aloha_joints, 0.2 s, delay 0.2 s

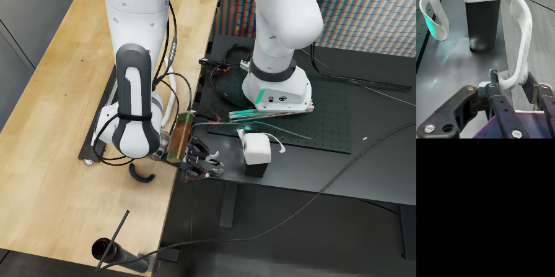R joints 25 33 20 -134 28 117 21, 323 -104 52, -2 84 -55, 100 3 0, 35. Camera 645 -53 887, -44 -9 -89, -21 98 0
[0.441, 0.570, 0.348, -2.341, 0.480, 2.046, 0.361, 0.40]

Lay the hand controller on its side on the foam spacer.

[0.553, 0.266, 0.279, -2.497, 0.337, 2.359, 0.741, 0.00]
